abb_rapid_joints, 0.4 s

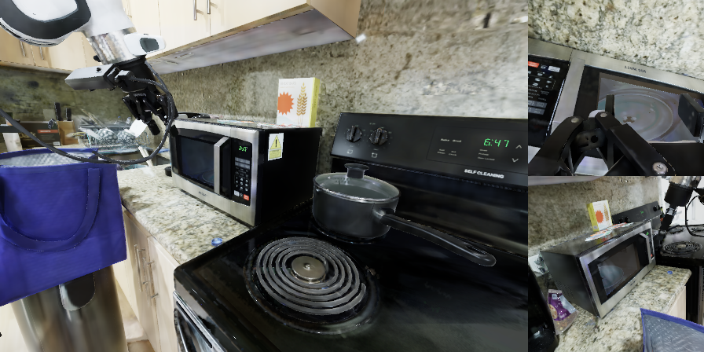R joints -10 -19 19 -137 15 146 -18, 548 100 269, 43 11 -89, -31 95 -3, 61. Camera 325 -461 329, 70 65 -29, 69 -72 5
MoveAbsJ [-9.6,-19.2,18.7,-137.1,14.6,145.9,-17.9], vmax, fine, tool0;
g_MoveTo 61.4;

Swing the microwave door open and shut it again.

MoveAbsJ [-14.3,-12.9,18.9,-132.6,10.7,149.9,-11.1], vmax, fine, tool0;
g_MoveTo 61.3;
